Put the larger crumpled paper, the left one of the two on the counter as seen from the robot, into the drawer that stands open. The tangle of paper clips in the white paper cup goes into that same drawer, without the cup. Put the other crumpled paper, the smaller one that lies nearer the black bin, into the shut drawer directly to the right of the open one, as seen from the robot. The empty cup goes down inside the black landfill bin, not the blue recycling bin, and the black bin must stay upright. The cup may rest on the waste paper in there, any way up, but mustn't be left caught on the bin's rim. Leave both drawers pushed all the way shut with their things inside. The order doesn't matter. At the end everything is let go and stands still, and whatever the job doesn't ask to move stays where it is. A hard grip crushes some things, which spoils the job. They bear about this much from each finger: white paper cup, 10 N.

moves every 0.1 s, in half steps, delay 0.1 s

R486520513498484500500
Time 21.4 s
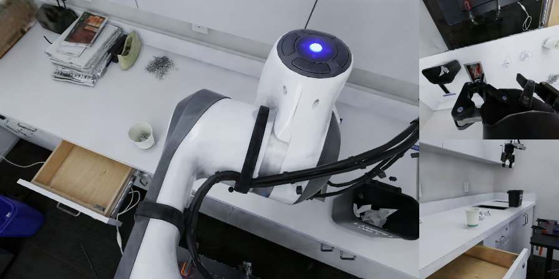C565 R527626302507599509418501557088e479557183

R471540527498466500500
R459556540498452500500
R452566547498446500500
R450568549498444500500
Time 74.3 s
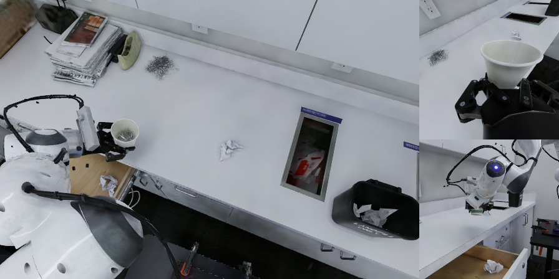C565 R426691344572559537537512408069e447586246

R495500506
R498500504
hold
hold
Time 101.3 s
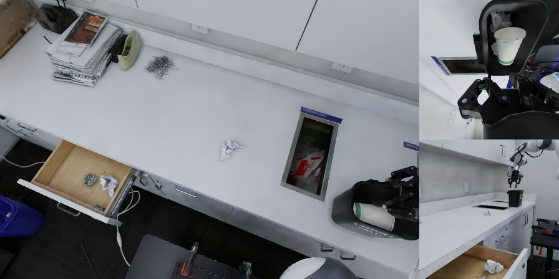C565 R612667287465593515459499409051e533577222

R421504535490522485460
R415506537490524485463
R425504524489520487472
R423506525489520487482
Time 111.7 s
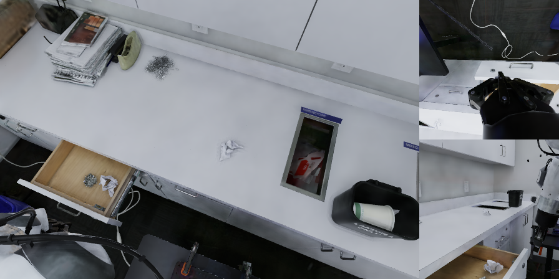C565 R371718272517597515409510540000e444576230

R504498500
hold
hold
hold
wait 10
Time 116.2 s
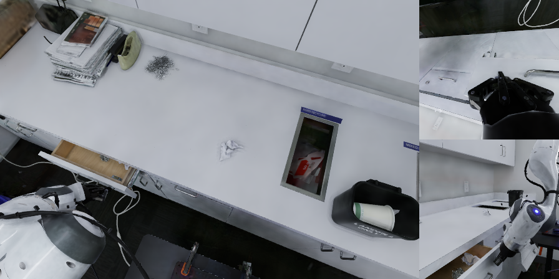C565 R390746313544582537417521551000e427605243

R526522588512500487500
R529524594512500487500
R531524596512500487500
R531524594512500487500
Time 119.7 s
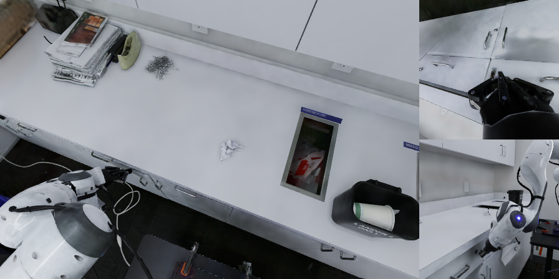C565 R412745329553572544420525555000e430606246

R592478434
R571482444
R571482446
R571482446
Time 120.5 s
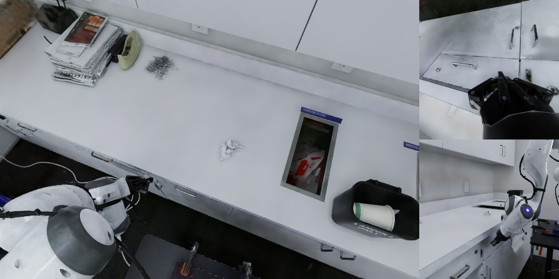C565 R435742319554572544420526555000e435594243

R577480444
R560482453
R562482451
R564482451
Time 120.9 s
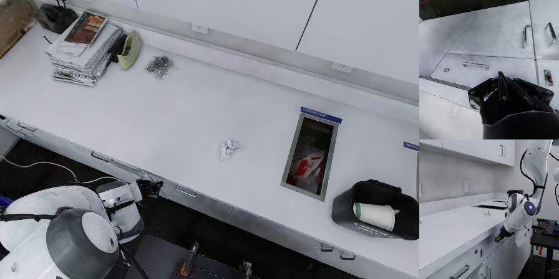C565 R446741315554572544420526555000e438590242

R574482448
R560484455
R560492469
R556498482501500506500
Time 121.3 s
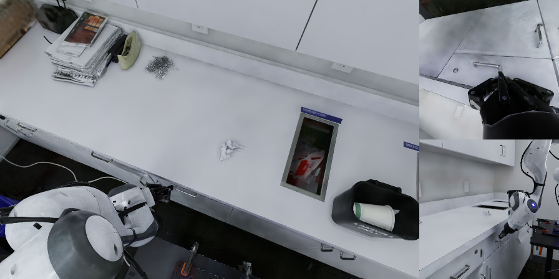C565 R458740310554572544420526554000e441587241

R555504492501500506500
R551508494499500506500
R539510494497502506500
R523518497497502506500
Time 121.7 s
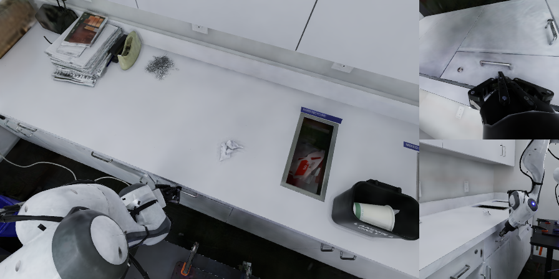C565 R466740310553571546420525554000e442586242

R510524497497502506500
R502524496
R498526500
R496528504
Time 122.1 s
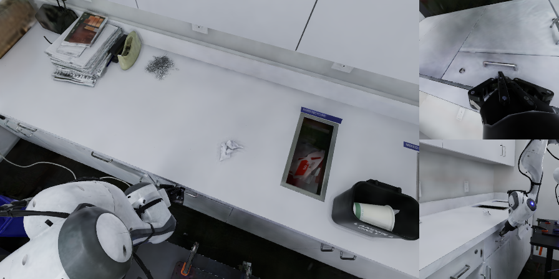C565 R469741310553572545420526554000e443587244

R495526506
R495526506
R495528506
R495526506
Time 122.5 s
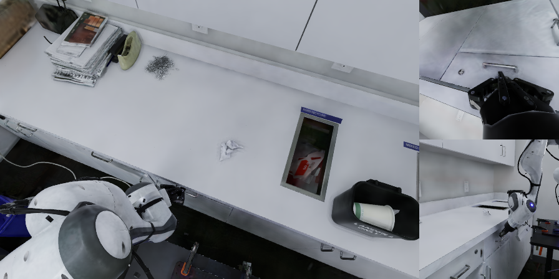C565 R469742310553572545420526554000e442588244

R495526506
R494526503
R494524503
R492522501
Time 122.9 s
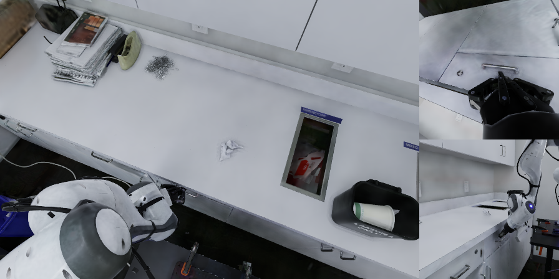C565 R470744311553572545420526554000e442590245

R492518501
R492516501
R492516499
R494514499
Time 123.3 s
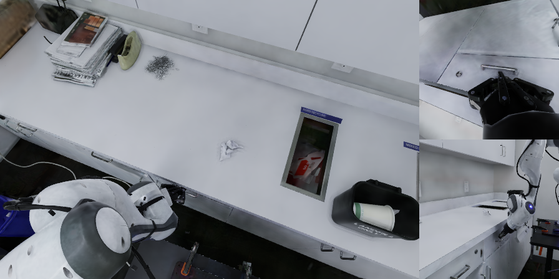C565 R469745311553572545420525554000e442591246

R496510500
R496506500
hold
hold
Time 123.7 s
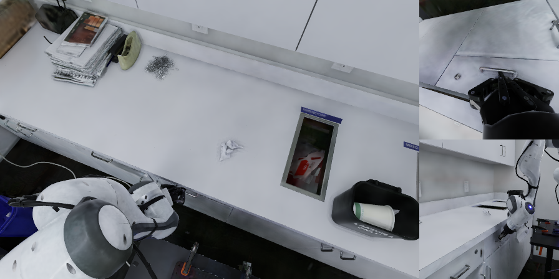C565 R469747311552573544420524554000e442592247

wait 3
R494500483494500503500
R488504468487500505500
R479506441477500509500
R469508416468500512500
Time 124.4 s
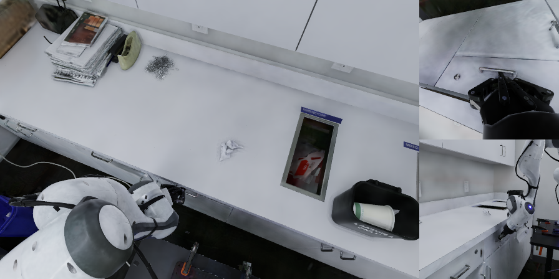C565 R469747311551574544419524554000e442591247

R460508391462500516500
R452510374460500518500
R449510365460500516500
R450508361462500516500
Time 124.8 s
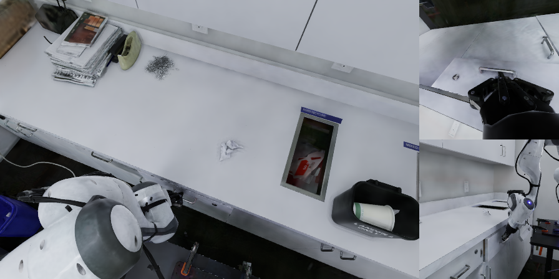C565 R465747303547581534418526551000e446588247

R451510364464500514500
R453512366464500514500
R466512395473500511500
R467506400475500511500
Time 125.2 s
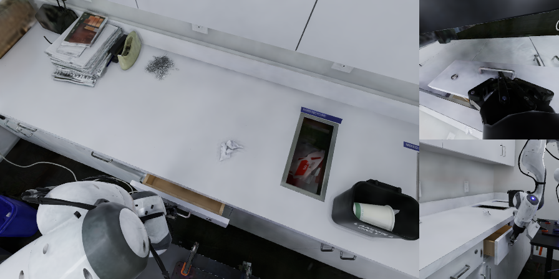C565 R459748289543587523417528547000e450583245

R464506393470500513500e517480490
R459506381468500512500
R468508398475500511500
R472504412479500510500
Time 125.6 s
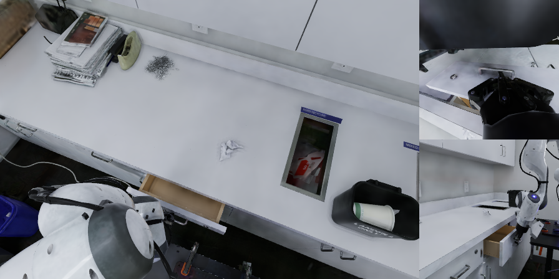C565 R456748282540590516416529545000e451582244

R476498427483500508500
R481496437483500506500
R482494444485500506500
R486494448487500505500
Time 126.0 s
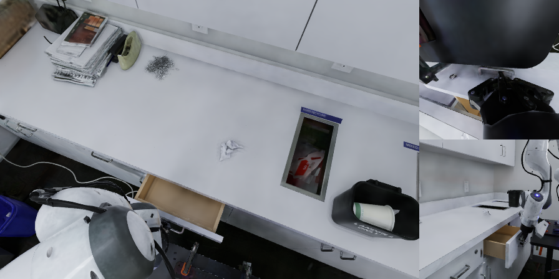C565 R453748275538592511415530543000e452580243

R487496452487500505500
R489498452487500505500
R489500454487500505500
R491500459489500505500
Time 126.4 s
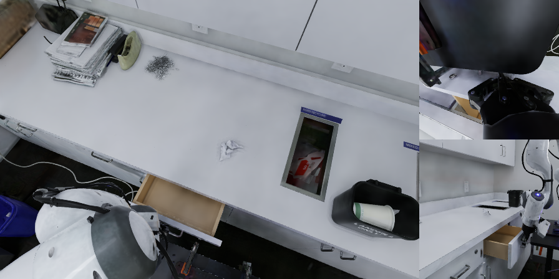C565 R452748272537592509415530543000e453580243

R494500463492500503500
R494500467492500503500
R496498467492500503500
R500500500500500500500
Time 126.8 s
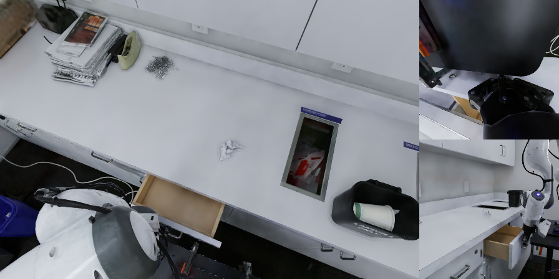C565 R452748271537593508415530542000e453580243

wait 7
R497474494
R494446485
R488400484492500501500
R482356486486500502500
R500500500500500500500
R500500500
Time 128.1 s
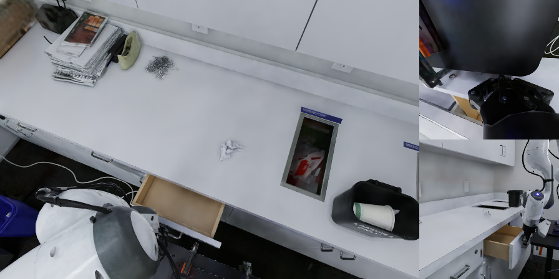C565 R451747271536593507415530543000e453579243

R511508495
R511506495
R508504497
R508504497
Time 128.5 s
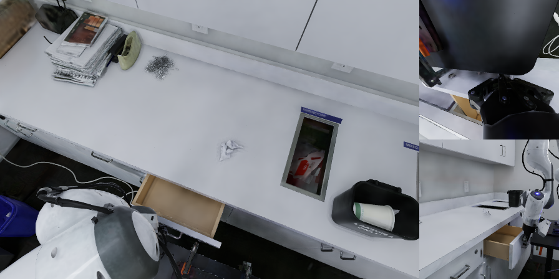C565 R450747271536593507414530542000e454579243

R508504497
R506502499
hold
hold
hold
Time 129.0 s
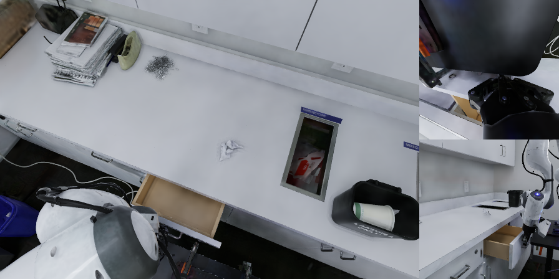C565 R451748271536593507415530542000e453580243

hold
hold
hold
R502496496498500500518
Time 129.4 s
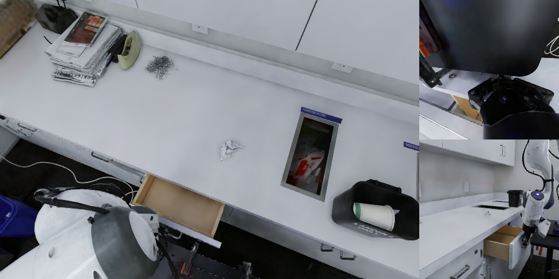C565 R451748271536593507415530542000e453579243

R505492494496500502518
R503488494496500502515
R496488498494500503506
R490486499494500503500
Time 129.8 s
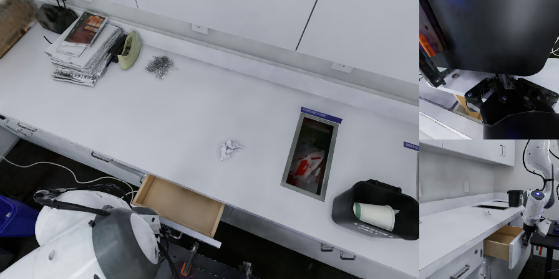C565 R453747270537593506415531543018e454579242

R490482499491500505500
R488478497491500505500
R488474497491498505500
R488470497494498503500
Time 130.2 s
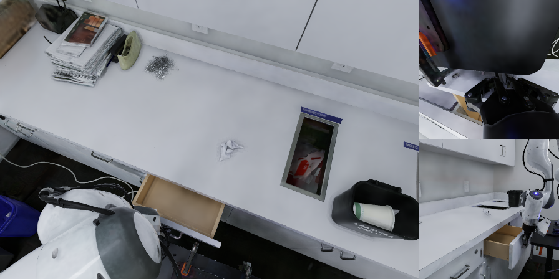C565 R453747270537593504415532542018e454578242

R488466497496498504500
R495466493
R503466490
R507466489
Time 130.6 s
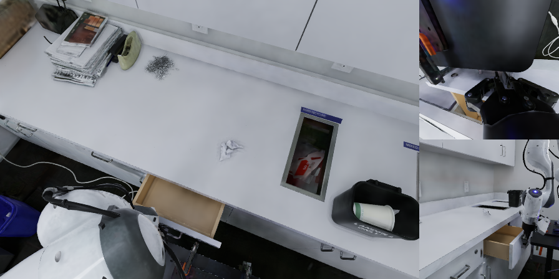C565 R450745271535594503414530542018e456577242

R509466489
R511470491
R511474491
R511478491
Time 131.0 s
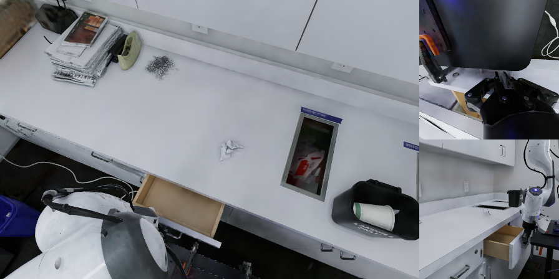C565 R450743270534594503414530542018e457576240

R511480491
R511482493
R511482493
R509482495
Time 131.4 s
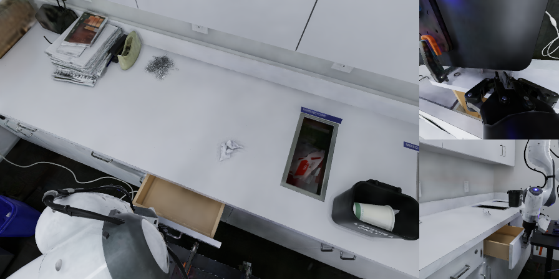C565 R451742270535594502415531542018e458575240

R506486497
R502492498
hold
hold
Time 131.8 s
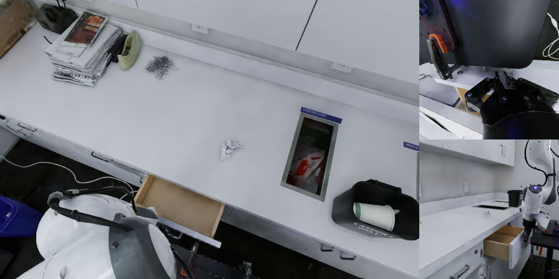C565 R452740269535594502414531541018e460573239

R498504500
R500504500
R500504502
R500504502
R500504502
R500504502
R500504502
R500504502
R500504502
R500504502
R500504502
R500504502
R498504502
R498502504
hold
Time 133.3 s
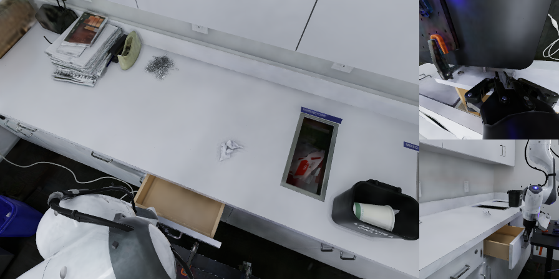C565 R452740269535594502414532541018e460573239

hold
hold
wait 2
R494454497496500500500
R486408496494500501500
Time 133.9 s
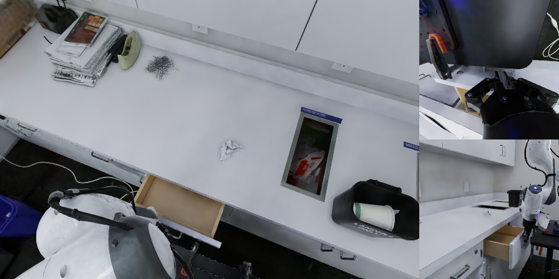C565 R451741269535594501415532541018e460573238

R487370507490500503540
R494344515491498505540
R516362534491500509540
R533390548490502513540
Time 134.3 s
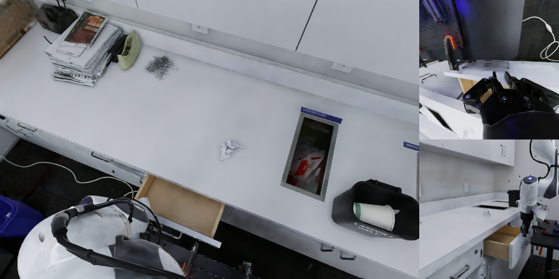C565 R447727272534594495415533541034e466567230

R542420557488504515540
R543440565486506515540
R538450573486506515532
R535454581486506517523
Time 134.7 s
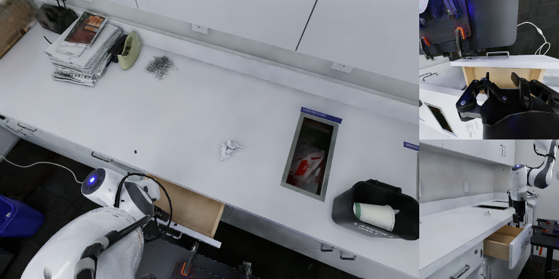C565 R452715281526596488414528543069e473562222

R525464561489504511515
R529468562491506511506
R533472564491508511500
R538472575490510513500
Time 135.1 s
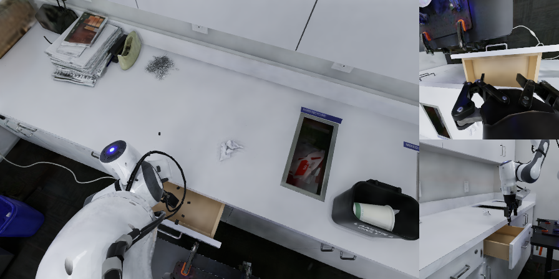C565 R456709291518597483414524545088e476562224

R532480558493508509500
R540484559495510506500
R548488558497514506500
R555486565497518506500
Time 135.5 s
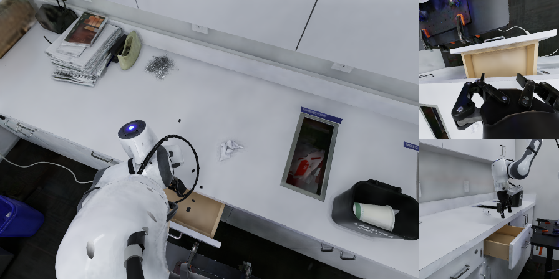C565 R462706301512597480416521550088e478563227

R569486568502524504500
R577488567504526502500
R579492563506528501500
R557496545504520500500
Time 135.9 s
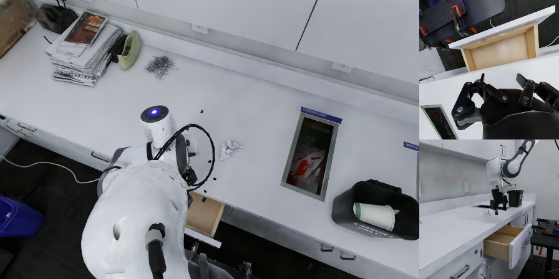C565 R471704310507598481422518560088e480564230

R557496545506522501500
R559498549508524501500
R570496558510528499500
R559498549510524499500
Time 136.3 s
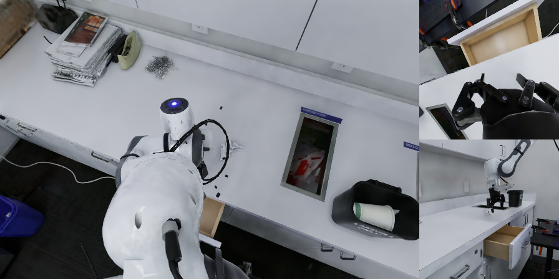C565 R481703316504598482429515569088e482565232

R561500551510526499500
R564500556512530499500
R573500563514534498500
R559500551510526497500
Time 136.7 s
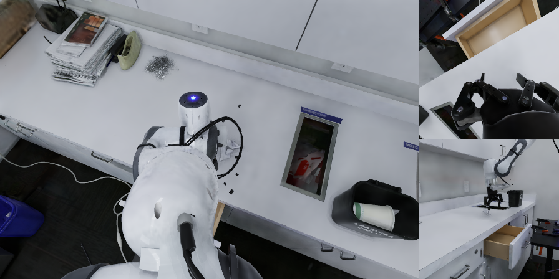C565 R490702323502599487438512577088e484566235

R561500551510526497500
R564500558512530499500
R569498562512532499500
R561500551510526499500
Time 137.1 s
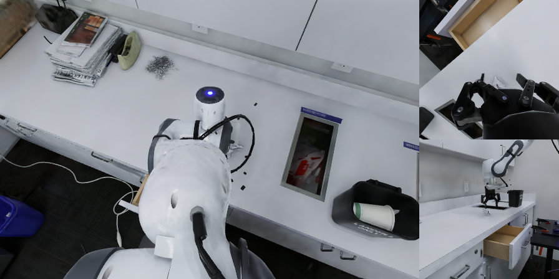C565 R499701330501600491448508585088e486568237

R555502547510524497500
R547502544508522497500
R542502541508520497500
R538500537508518499500
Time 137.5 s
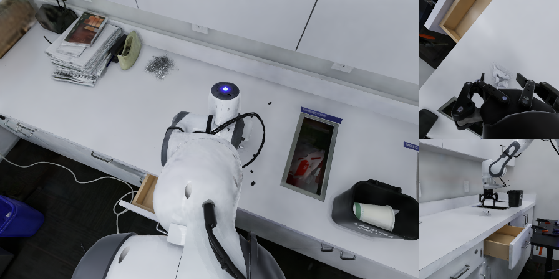C565 R508701336500600495458504591088e488570240

R533500532506516499500
R529500528506514499500
R525500525506512499500
R524502523504512498500
